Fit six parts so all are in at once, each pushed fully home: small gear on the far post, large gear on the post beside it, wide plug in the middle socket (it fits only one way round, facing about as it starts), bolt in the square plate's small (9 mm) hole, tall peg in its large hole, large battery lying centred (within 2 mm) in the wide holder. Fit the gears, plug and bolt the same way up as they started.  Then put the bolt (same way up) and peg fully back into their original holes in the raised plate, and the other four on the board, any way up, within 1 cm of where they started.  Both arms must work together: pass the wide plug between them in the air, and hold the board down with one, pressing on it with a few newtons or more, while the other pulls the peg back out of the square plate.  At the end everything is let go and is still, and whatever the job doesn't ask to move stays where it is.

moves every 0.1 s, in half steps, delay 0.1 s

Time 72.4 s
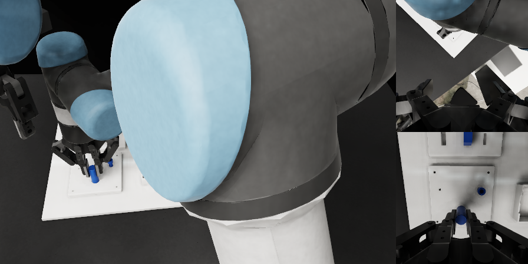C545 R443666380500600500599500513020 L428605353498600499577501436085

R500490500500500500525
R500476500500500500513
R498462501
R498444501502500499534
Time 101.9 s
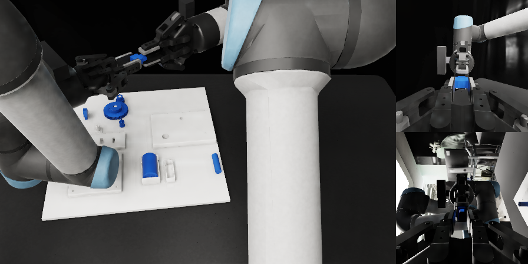C545 R471615413422500438500600500013 L467615409578500562562500422019

R503502501500500500492
R502502499500500500491
R502502499500500500491
hold
hold
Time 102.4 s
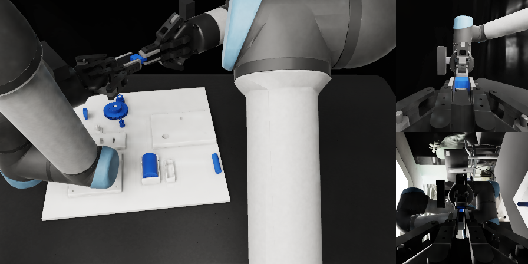C545 R471615413422501438500600501008 L467615409578500562562500422019

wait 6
L498500501500500500523
L498500501500500500523
L500500500500500500523
L500500500500500500515
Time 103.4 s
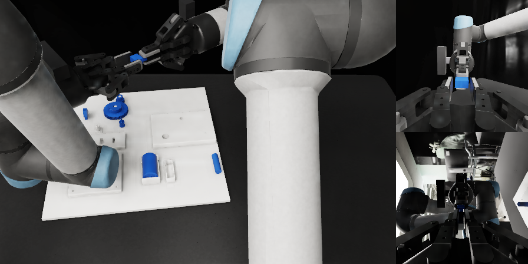C545 R471615413422501438500600501008 L467615409578500562562500422033

hold
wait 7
L497500497
L494500496
L487496491
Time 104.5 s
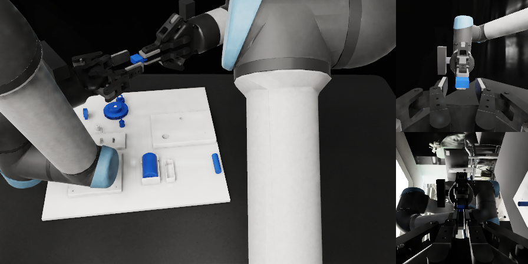C545 R471615412422501437500600501008 L466615409578500562562500422042

L483490486
L474472477
L468458473
L463446468500500500488
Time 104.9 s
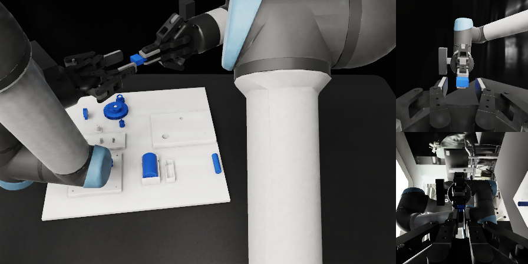C545 R471615412422501438500600501008 L463613406578501562562500422042

L462444469500500500488
L475462479502500499488
L490482492
hold
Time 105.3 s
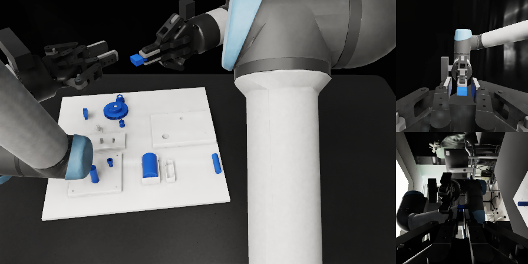C545 R471616412422500438500600500008 L457605401578500562562500422030

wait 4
L501500502
L499504507499498503500
L495510518499498507500
L492520530497498512500
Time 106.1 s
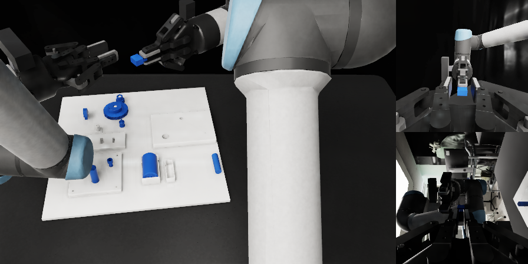C545 R471616412422500438500600500008 L457605402578501562562500422030

L489528538496498515500
L486536546495498518500
L482542552496498520500
L478550558495498522500
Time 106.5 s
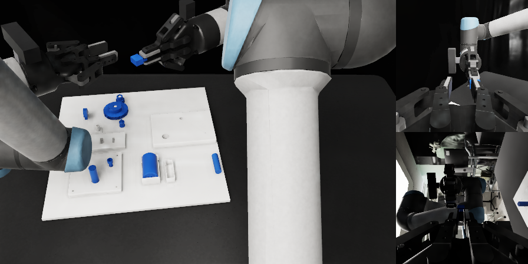C545 R471616412422500438500600500008 L455610409577510563563504423030

L475558560494500525500
L470564560493500527500
L468568559492504530500
L467572557490506531500
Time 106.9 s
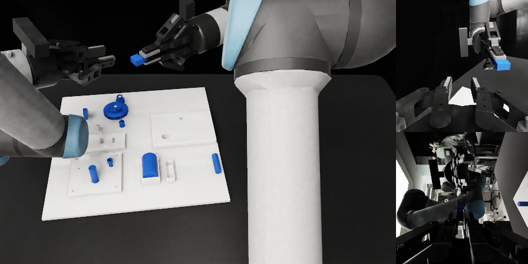C545 R471616412422500438500600500008 L451620420574525562562512422030

L463576554490508531500
L460580547490510531500
L457582540487514530500
L456582533487518530500
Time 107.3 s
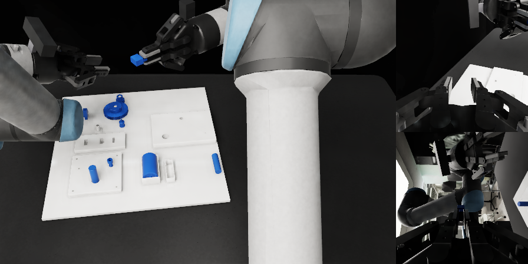C545 R471616412422500438500600500008 L444634429571543556554518418030

L456580524487520528500
L457578517487522526500
L456574509486522522500
L456570500487524519500
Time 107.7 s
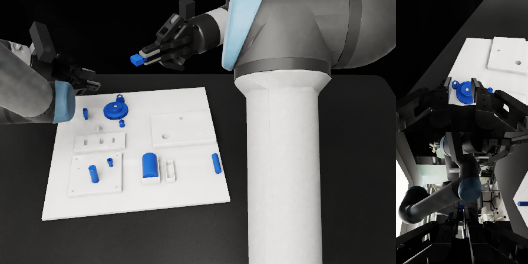C545 R471616412422500438500600500008 L437647433568560542539519410030

L457564493486526517500
L458560486487528515500
L460554481487528510500
L462548475488528508500
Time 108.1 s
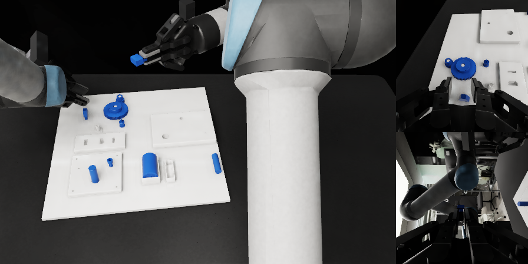C545 R471616412422500438500600500008 L429658432567570525522514403030

L466540474489526505500
L469532470488526503500
L472528469489524501500
L475522470490522498500
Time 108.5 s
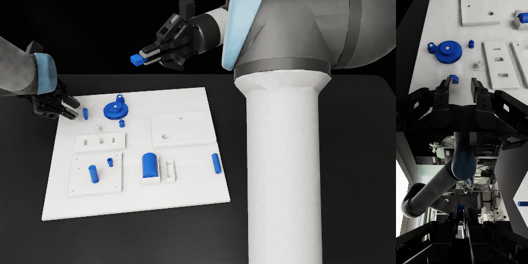C545 R471616412422500438500600500008 L423665427568573508505507400030

L478518471492520497500
L479514474492518497500
L483510477494514496500
L487508482497510497500
